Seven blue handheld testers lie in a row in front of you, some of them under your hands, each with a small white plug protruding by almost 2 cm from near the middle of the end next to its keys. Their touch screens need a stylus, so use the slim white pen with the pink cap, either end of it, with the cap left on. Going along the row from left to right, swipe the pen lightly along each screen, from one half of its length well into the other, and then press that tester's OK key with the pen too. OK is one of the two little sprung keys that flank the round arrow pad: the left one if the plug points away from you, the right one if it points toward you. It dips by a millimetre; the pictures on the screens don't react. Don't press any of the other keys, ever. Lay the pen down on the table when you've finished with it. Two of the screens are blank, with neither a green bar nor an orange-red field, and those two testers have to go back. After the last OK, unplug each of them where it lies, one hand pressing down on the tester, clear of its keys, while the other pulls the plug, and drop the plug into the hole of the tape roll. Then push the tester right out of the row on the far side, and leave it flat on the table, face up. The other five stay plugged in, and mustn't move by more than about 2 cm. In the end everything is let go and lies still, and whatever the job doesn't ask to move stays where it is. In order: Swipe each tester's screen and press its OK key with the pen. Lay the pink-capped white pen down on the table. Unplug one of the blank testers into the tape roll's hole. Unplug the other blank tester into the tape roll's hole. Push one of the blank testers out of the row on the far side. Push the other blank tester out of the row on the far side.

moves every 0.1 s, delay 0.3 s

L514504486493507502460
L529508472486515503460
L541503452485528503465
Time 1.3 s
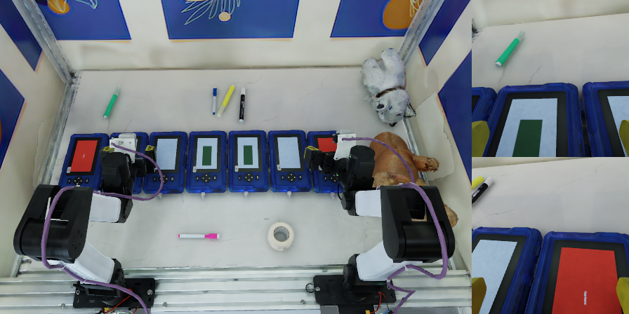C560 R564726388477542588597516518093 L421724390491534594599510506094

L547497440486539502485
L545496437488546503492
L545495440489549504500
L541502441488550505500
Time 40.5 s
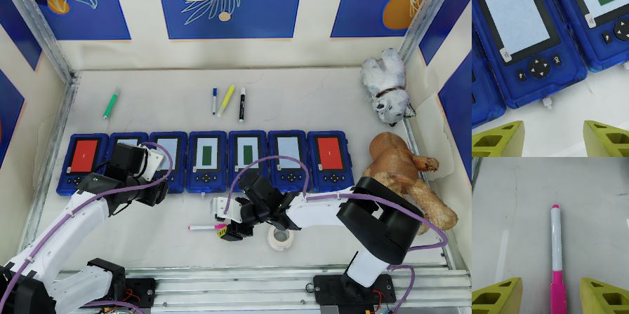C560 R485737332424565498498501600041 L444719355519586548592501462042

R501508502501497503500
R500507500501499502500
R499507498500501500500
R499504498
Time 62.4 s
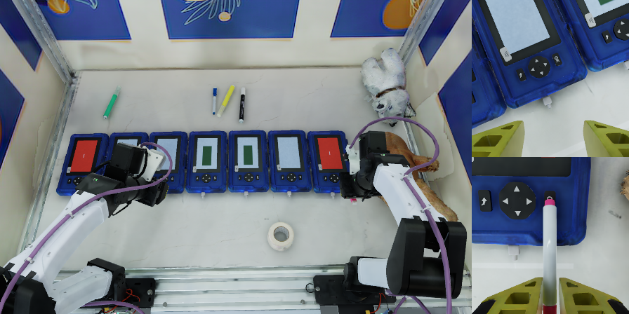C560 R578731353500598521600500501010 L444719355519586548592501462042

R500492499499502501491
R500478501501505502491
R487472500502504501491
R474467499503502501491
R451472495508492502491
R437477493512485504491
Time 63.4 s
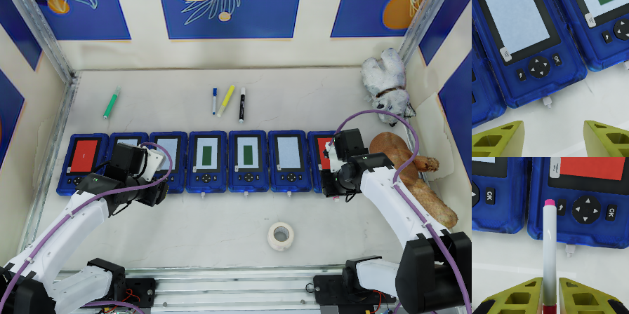C560 R560724353494596528599502515010 L444719355519586548592501462042

R427485493520460514491
R424486493521459515491
R420486491520461516491
R418487489519462517491
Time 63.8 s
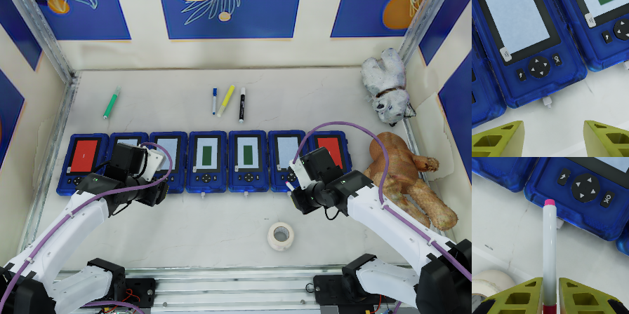C560 R539725346475591533586505550010 L444719355519586548592501462042

R414489494518470515491
R413489499517477513491
R418499498513486512491
R422503498509492511491
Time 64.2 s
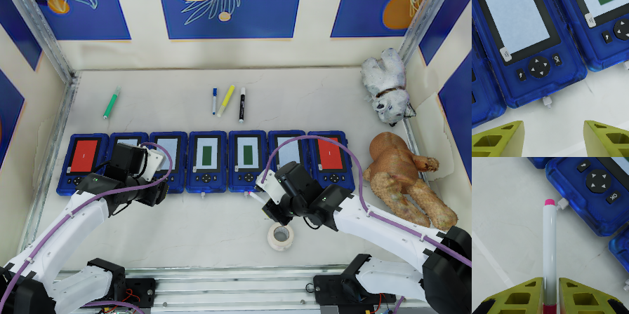C560 R517725341454583532560503580010 L444719355519586548592501462042

R446512502506498509491 L499493500502498501500
R467520505503501506491 L498486500503495502500
R484516509503502505491 L497486500503495501500
R491514507503502504491 L497489500502496501500
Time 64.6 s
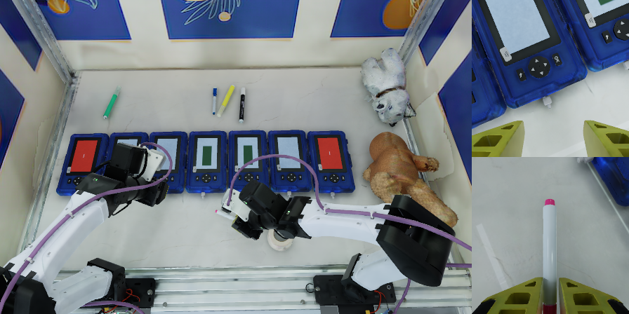C560 R497735334447581525543501590010 L444719355519586548592501462042

R493508505503501505491 L497503499499499500500
R491502505503502505491 L499513498496502500500
R492499504502501505491 L499513498496503500500
R494499503502501503491 L500513498496502500500
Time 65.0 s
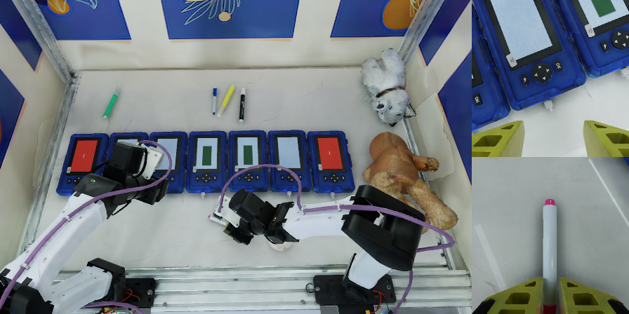C560 R493743334447581525544500590010 L444716355518584551593502464042

R496499502 L501512497497502500500
R497499502 L502511497497502499500
R497499502 L502511497497502499500
R497499502 L502510497497502499500
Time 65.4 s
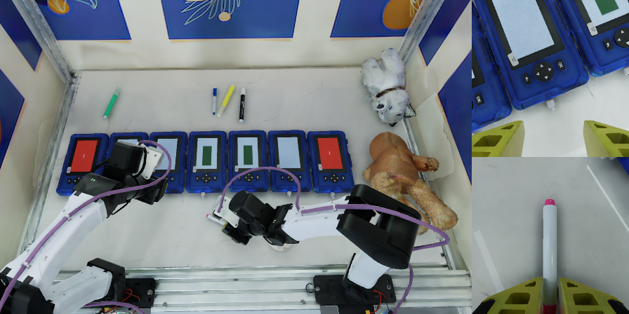C560 R492744334445579527545500589010 L444716355518584551593503463042

R497499502 L501508498
R498499501 L501504500
hold
hold
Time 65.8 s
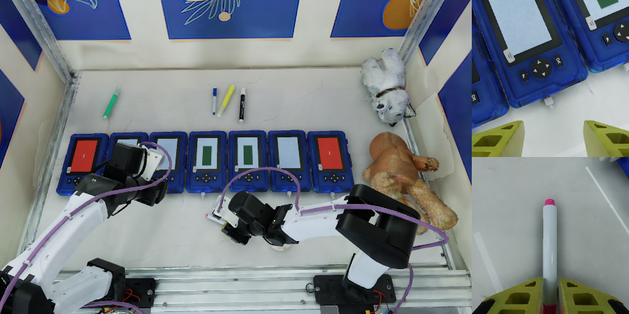C560 R491744335445579528545500589010 L444718354518585549592502462042

hold
hold
hold
R500499500500500500533 L488500505507480499500
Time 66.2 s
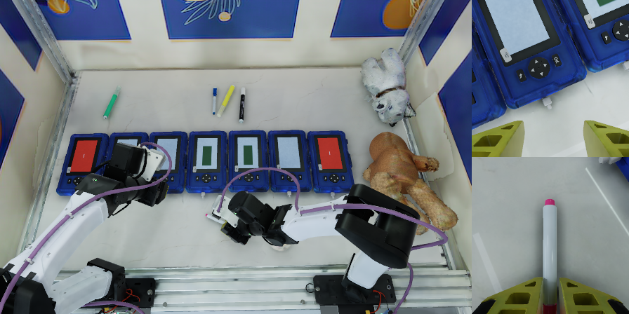C560 R491744335444578528545500589010 L444719355520585548592501461042

R500499500500500500533 L478499510514461498500
R504503498498500498524 L488504506518458495500
R509508495497500495500 L503503503522462493500
R506488497498500496500 L502514501515473496500
